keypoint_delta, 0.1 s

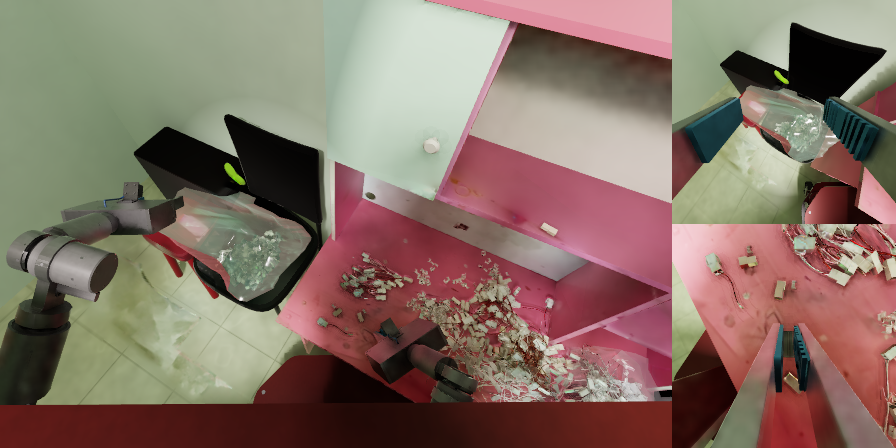R 112 796 189, -26 87 42, 86 1 51, 9. L -376 554 406, 0 67 74, 100 -1 2, 74. Base. Camera 845, 0 84 54, 100 0 0

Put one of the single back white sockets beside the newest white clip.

R501505500507500503496500496 L500500500 B500500500
